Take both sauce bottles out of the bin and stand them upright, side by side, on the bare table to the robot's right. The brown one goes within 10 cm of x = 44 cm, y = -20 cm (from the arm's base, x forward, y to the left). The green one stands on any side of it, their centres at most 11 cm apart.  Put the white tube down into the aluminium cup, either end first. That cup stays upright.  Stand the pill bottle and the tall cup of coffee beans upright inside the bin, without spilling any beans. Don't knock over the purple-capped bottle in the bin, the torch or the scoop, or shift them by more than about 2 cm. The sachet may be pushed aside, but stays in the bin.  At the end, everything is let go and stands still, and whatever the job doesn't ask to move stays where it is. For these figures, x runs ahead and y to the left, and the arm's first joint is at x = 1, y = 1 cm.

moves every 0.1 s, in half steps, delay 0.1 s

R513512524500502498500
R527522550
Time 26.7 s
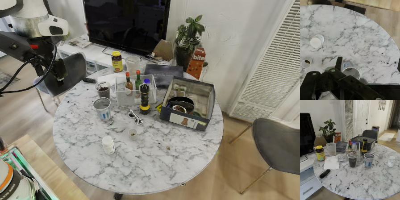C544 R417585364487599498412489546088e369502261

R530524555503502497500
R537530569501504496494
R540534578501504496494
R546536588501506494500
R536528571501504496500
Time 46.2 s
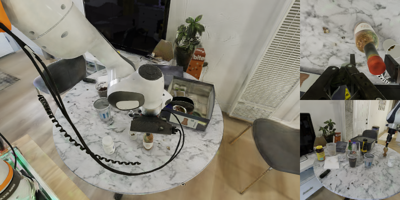C544 R505648361502599514401500512051e425504320

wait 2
R500468500
R500436500
R495416536498496500500
R489408569498492500500
R485426593497492497500
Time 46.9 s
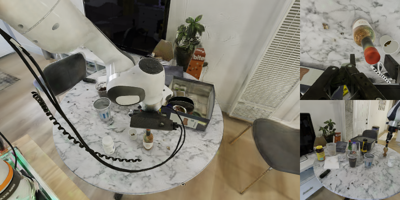C544 R504641363500599515400499510051e422502318

R485450603497492497500
R487470602494492499500
R495488569494496499500
R502494568494496499500
R505496573494496499500
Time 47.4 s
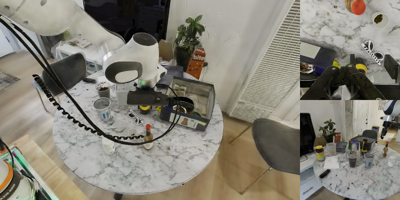C544 R499631379500599516400499503051e417500318

R503496589494494499500
R506502574494496499500
R507506580494496499500
R506510584494496499500
R505508596494494499500
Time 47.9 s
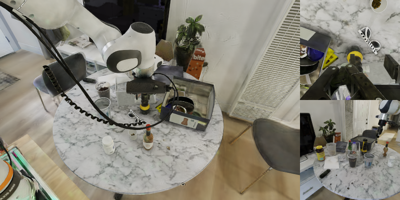C544 R496627391499599516400499498051e416501321

R507512578494496499500
R508512582494496499500
R507514586494494499500
R507514598494494499500
R509516581494496499500
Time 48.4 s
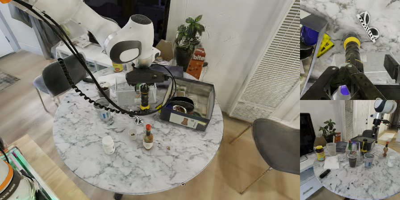C544 R494626405498599516400499492051e418503326

R508518584495496497500
R507520588493496496500
R504520600493494496500
R506520582494496499500
R506524586494496499500
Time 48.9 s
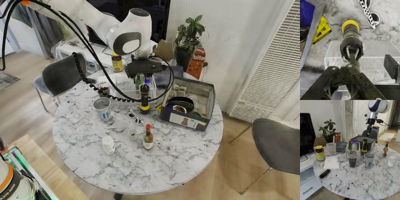C544 R491624419497599516401499487051e420507331

R507528590495496497500
R506530602495494497500
R506530584495496497500
R505534588495496497500
R507538590493496496500
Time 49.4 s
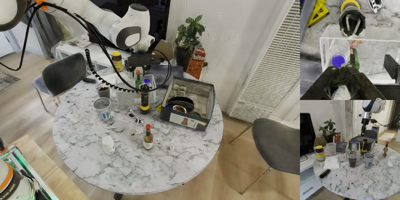C544 R489625433496599516402499482051e422512338

R504538602493496496500
R506536584495498497500
R505542588495496497500
R508544584495496497500
R508544584495496495500
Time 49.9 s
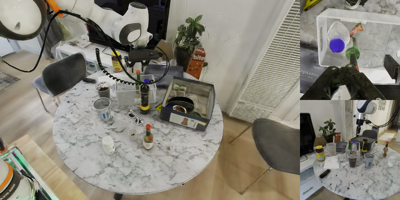C544 R487626446495599516403498477051e425520345

R507544580495498495500
R507542564495500495500
R507540553495500495500
R509538548495500495500
R508536543495500495500
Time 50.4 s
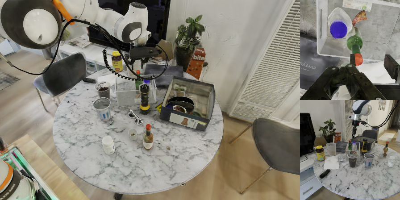C544 R486629456494599516404499473051e427527351

R507536539495502497500
R505536536495502497500
R506536534493502494500
R506536534493502494500
R504536532495502495500
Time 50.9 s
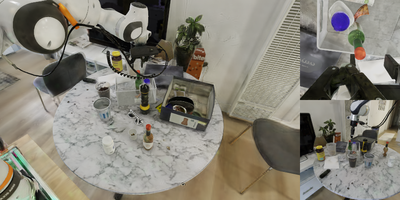C544 R486630461494599515404498472051e428531354

R506534526495502495500
R506534518495504495500
R507532514495504495500
R505530512495504495500
R506530510495504495500
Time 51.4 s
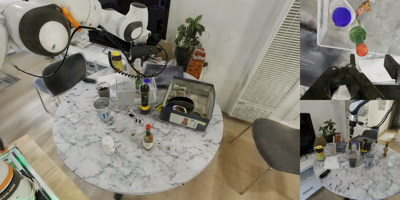C544 R486630463494599516404499471051e428534355

R506530510495504495500
R504528509495504497500
R504522509
R505510505
R506500501
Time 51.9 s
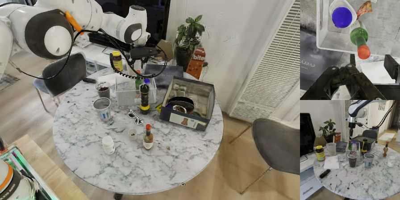C544 R486634464496599513404499473051e428537357

R505494497
R501492496
R499496496
R495498495
R495500495
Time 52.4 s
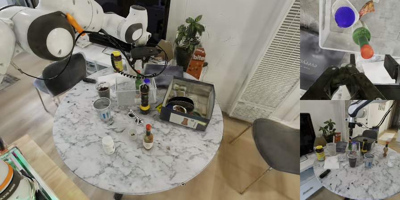C544 R487634465496599513404500473051e428538357

R495500495
R497500495
R497500495
R497500495
R497500495
R497498497
R497498497
R497496497
R499496498
R498496500
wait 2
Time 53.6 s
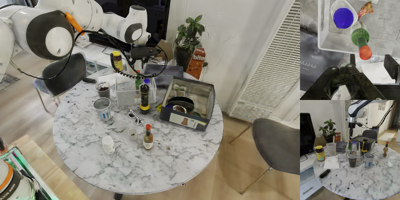C544 R486634464496599513404500473051e428537357

hold
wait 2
R501522504
R503538505
R502550507
R505546512
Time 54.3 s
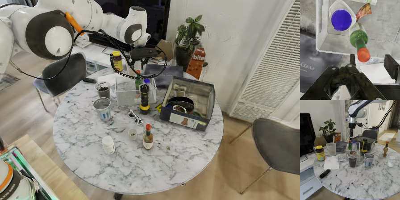C544 R486636463495599512404499473051e428537357

R509546515
R510542517
R510538519
R510536519
R510534519
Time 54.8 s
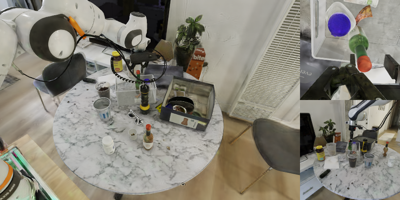C544 R485642462495599511404498473051e429539358

R510532519
R509532521
R509528521
R509522521
R509518521
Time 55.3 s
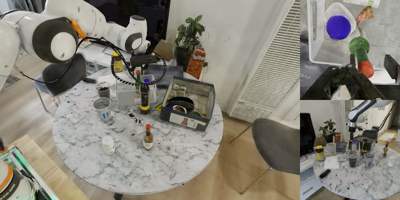C544 R485645462495599511404498474051e429541359

R511514521
R511512521
R510512519
R506508516
R505506512
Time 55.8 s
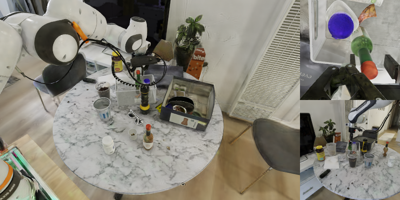C544 R486647464496599512404499473051e429543359

R502500507
hold
hold
R497498497
R495498497
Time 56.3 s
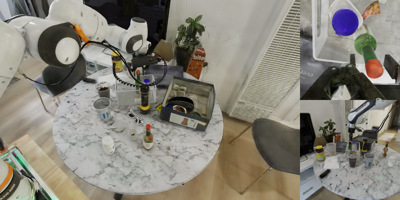C544 R487647465497599513404500473051e430544360

R495500495
R497500495
R497500495
R497500495
R498500493
R498500493
R498500493
R498500493
R499498496
R499498496
R499496496
R499496498
R499496498
R499496498
R499496498
R499496498500500500460
R499496498500500500460
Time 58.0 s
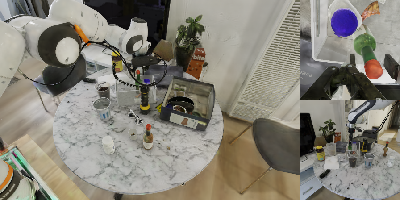C544 R487647465496599513404500473049e430544360

R499498498500500500460
R499498498500500500462
R498500500500500500472
R500500500500500500477
R500500500500500500477
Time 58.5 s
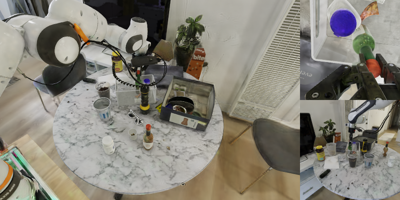C544 R487647465496599513404500473023e430543359

R500500500500500500477
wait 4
R496488499502500499490
R492476498503500497490
R483452487
R476426480500500498490
R473398475500500500490
R469382468498500501490
R474358471
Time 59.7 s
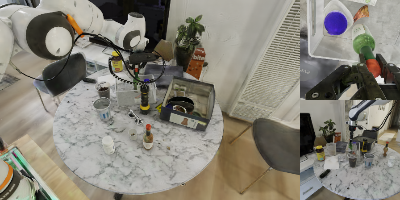C544 R483639462495599513404499472023e428536356

R481342477
R489352462503504497490
R496368443508506494490
R492412418508508494490
R487444402505508495490
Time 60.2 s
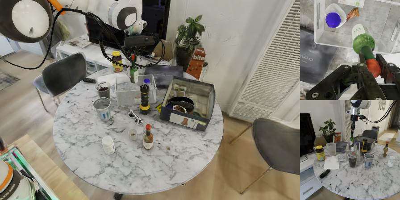C544 R480615456495599513404499472023e423521348

R484468399505508495490
R487480420505506495490
R488480423505506495490
R494476424507504496490
R498472417508504494490
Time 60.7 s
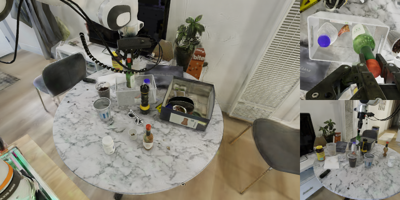C544 R476611438495599511403498475023e417508336

R502472433508504494490
R511474431508506494490
R517476430508506494490
R527480424508506492490
R527480441508504492490
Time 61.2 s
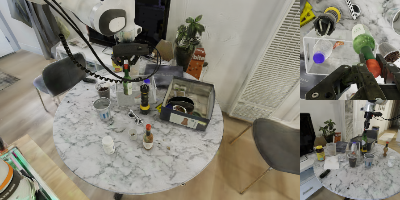C544 R475611422495599511403497477023e412501326

R537484443510504492490
R545488445510504492490
R556492440510504492490
R555490454508504492490
R562492456508504492490
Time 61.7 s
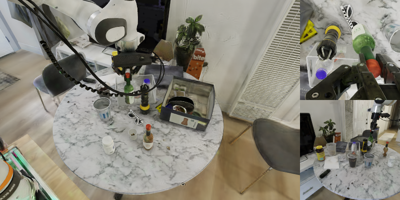C544 R479613406495599511402498479023e409498319

R569494462508504492490
R578498460508504492490
R571496470508504492490
R578502470506504491490
R581508473506504491490
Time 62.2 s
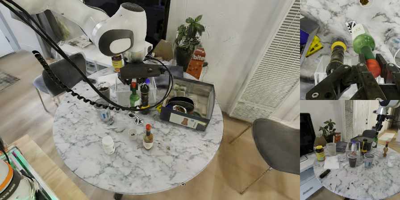C544 R487617394495599512402498481023e410498317

R588516468506504491490
R583514479506504491490
R587526482506504491490
R590534485504504491490
R597542483504504491490
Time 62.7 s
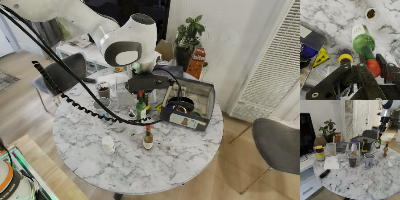C544 R495622384496599512402498483023e413498317

R589536491504504491490
R591544498504502491490
R592552504504502491490
R595558509504502491490
R589550514504502493490
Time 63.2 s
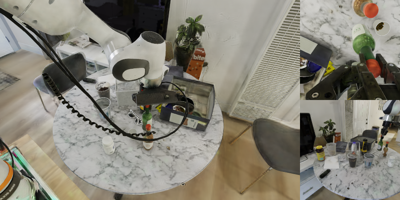C544 R502632377496599513401498485023e420502319

R578548517504502493490
R567542523504502491490
R558536525504502491490
R551530527502500490490
R549524527504500491490
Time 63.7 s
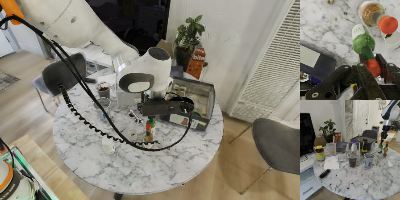C544 R507643374496599513401498486023e426506323

R547516528504500491490
R545512528504500493490
R543510527504500493490
R543510527503500495490
R543510527503500495490
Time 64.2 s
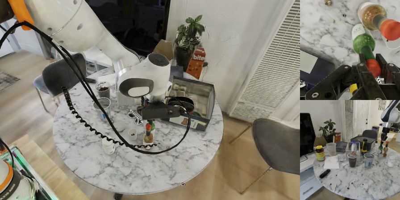C544 R506647374495599512401497486023e428508325

R543506527504500493490
R545502528504500493490
R545500528504500493490
R545500528504500493490
R545500528504500493490
R545500528504500493490
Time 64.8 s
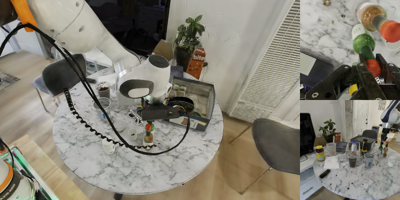C544 R506648374495599512401496486023e429509325

R543500527504500493490
R538500522504500493528
R531500518501500494528
R524498512501500496528
R520500511501500496519
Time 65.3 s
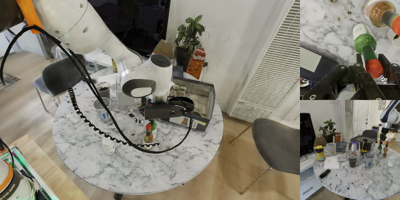C544 R509648376497599513401498486036e430510326

R515502508500500498510
R509504504
R504504501
hold
hold
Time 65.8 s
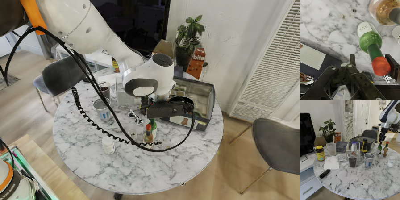C544 R511648378498599514401500485051e431511327

hold
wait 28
R483478496
R469456492499500504500
R457430514499500496496
R451412539499502485500
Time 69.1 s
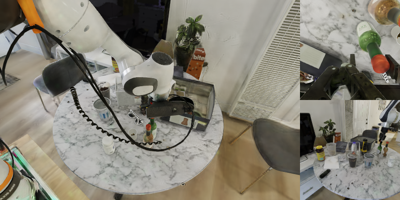C544 R511646378498599514401500485051e429509326

R436428560499502481489
R425452570499504479492
R423478571497504479494
R442496552498504483500
R450504552498504483493
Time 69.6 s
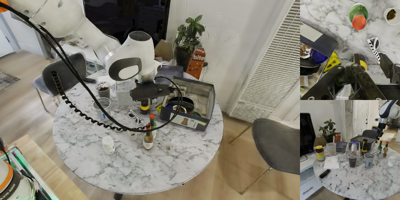C544 R499634389507599512402509485039e419503324

R457504555499504481493
R455504565499506479495
R461502558500504484500
R461504565500504484492
R467508568500504484492
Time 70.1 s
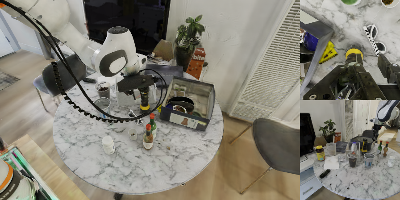C544 R490635401517598510403518485031e414502327

R466512578500504482494
R474514570500504484500
R477524577498504483493
R481528584497504481493
R482532590495504480494
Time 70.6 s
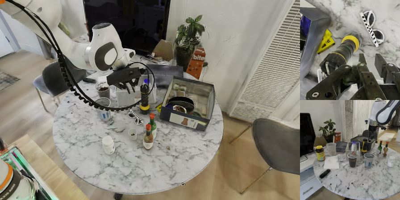C544 R481635411526596508405527486019e410503331

R485536601493504478493
R490538607493506478492
R496538608491506477492
R506532584492504482500
R514532586493504480493
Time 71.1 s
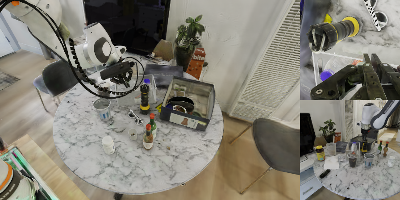C544 R474639427536593506408537487009e407509342

R521532590493504478493
R523534600494504476495
R520532587493504480500
R524556568488502483500
R534576547483502484500
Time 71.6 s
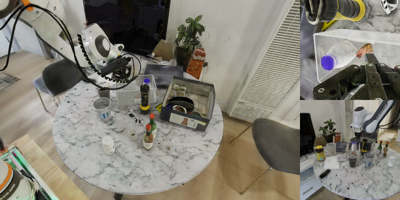C544 R475642440544590503411544487002e405517352

R537578534485502486490
R538590522483500487498
R534594511482500489498
R531586508482500491500
R530578505485500492500
